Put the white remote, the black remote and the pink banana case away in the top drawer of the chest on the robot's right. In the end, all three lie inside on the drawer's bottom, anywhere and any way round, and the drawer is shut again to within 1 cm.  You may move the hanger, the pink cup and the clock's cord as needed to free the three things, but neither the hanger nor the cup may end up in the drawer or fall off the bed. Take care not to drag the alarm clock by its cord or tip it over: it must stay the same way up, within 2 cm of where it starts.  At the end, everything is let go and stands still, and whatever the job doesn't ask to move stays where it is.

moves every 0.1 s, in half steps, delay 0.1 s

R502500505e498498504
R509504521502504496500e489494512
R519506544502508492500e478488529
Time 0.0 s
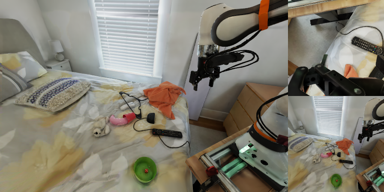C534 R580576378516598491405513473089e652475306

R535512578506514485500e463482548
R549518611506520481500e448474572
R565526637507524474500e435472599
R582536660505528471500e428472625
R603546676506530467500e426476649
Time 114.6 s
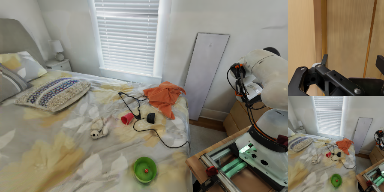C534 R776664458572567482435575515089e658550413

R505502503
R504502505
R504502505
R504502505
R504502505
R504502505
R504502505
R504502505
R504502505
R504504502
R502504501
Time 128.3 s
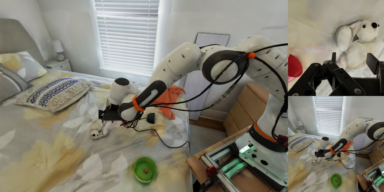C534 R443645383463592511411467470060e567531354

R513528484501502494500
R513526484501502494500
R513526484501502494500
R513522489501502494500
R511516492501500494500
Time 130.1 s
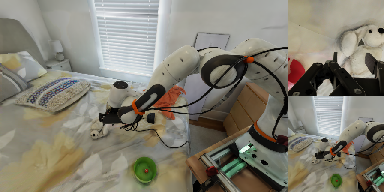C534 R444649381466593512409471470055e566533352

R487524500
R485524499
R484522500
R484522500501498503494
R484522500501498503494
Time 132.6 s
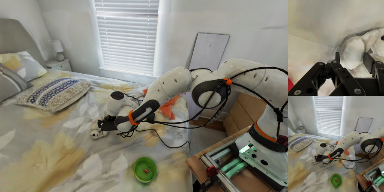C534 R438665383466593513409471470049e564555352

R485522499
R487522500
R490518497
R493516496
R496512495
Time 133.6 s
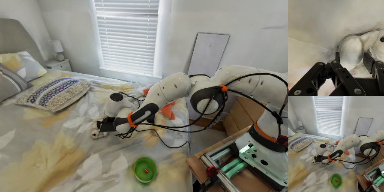C534 R436668384465593513410470470049e564562352

R502506496
R502504496
hold
R501502498502500501460
R501502498502500501460
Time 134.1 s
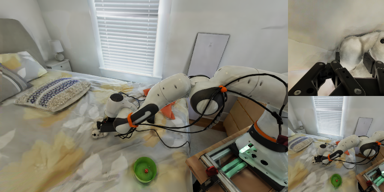C534 R436668383464593512410470469048e565563352

R501502498502500501460
R504504500502500501462
R507508499501500498472
R510512499501500498482
R511516497501500498491
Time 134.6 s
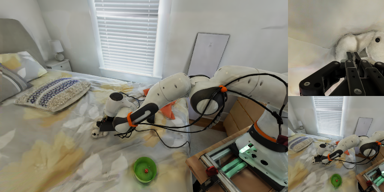C534 R435666384463592512410469469004e565563352

R513516498
R513516498
R513516498
R513516498
R513516498
R513516498
R513516498
R517516502
R519516506501504498500
R524514511
R527514517501506498500
R530514521501508498500
R534512525502510496500
R535512523502510496500
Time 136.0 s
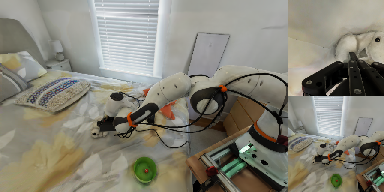C534 R435666384463592512410468469000e565562352

R533512523502508496500
R531510519502508496500
R529510518502506496500
R527510517502506496500
R525508516502506496500
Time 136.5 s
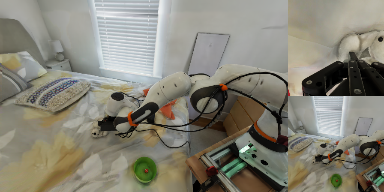C534 R436667385463592512410468471000e565561353

R524508515502506496500
R525508513502506496500
R523506512502506496500
R523506512502506496500
R525486513502506496500
R526468512502506496500
R528448511502506496500
R527430510503506499500
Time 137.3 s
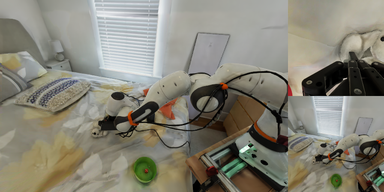C534 R437666385464593512410469471000e564559353

R537412507502506496514
R550400504501506494511
R572400502498506487529
R590406501497504485519
R606414498495504479538
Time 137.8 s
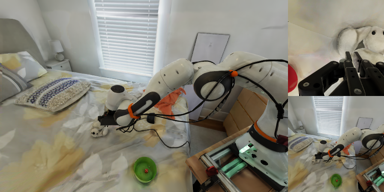C534 R440655385466593512409471471017e565545354

R615420494494504478529
R617420490494502478539
R616420488494502478530
R616420488494502478540
R616420488493502480532
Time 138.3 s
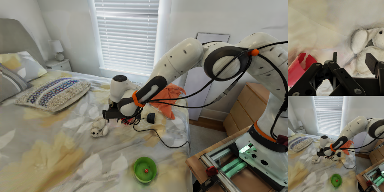C534 R453645385477597509406480473061e568526354

R592436490494502485523
R569452494496502491514
R549468497498502495505
R537478499
R530482503
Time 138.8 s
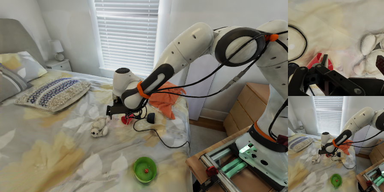C534 R462638383484598507405486473089e573516354

R525480504
R522480505
R518484505
R512494502
R506500501
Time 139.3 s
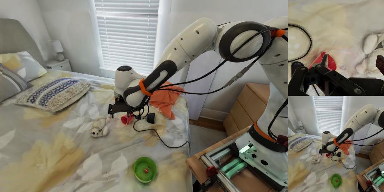C534 R466635383485599507405487473089e575512354

R500506500
R496506500
R493504501
R492504502
R490504501
R490504501
R490504501
R492504502
R493504501
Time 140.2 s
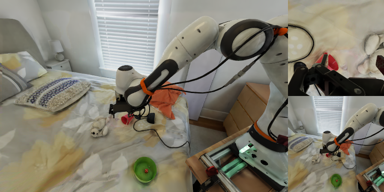C534 R467635383485599506404487474089e575511354

R493504501
R495504502
R495502502
R495500502
hold
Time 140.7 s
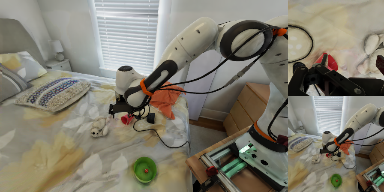C534 R466636383485599506404487474089e575512354

hold
hold
hold
hold
hold
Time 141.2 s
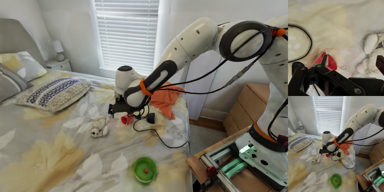C534 R466636383484599507404486474089e575512354

hold
hold
hold
hold
hold
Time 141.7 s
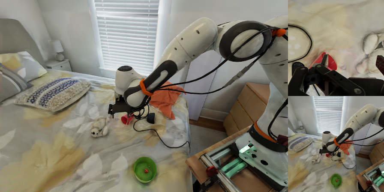C534 R466636383484599507404486474089e575512354

hold
hold
hold
hold
hold
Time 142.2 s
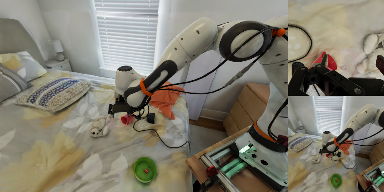C534 R466636383484599507404486474089e575512354

done
